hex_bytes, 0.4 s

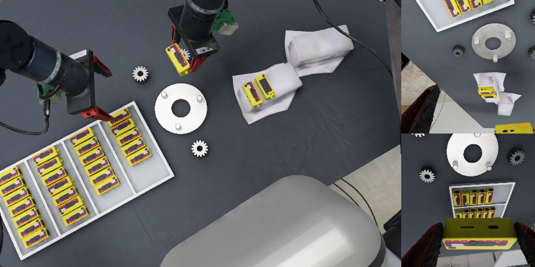R -37 657 273, -26 93 -26, 49 -11 -87, 60. L -174 656 192, 41 91 -5, -12 11 99, 86. Camera 919, 0 98 18, 100 0 0

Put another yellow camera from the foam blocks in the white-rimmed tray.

4E86EF7227BF84B8267685F49865CB6FA7A648E000
